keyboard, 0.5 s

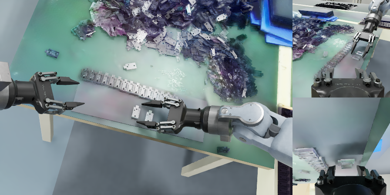R 209 852 289, -82 54 20, -26 -4 -97, 53. L 26 771 298, 82 50 26, 30 0 -95, 53. Camera 864, 23 90 36, 97 -25 0

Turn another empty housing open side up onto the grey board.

R> d108 r22 s42 k18 e26 l15
